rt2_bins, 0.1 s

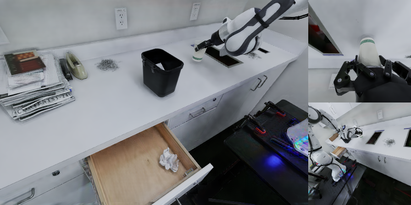R 664 34 101, 68 4 -74, -4 100 2, 80. Camera 92 789 495, 57 -43 -70, -55 -83 7

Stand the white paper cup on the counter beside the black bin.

0 127 128 122 128 128 128 24
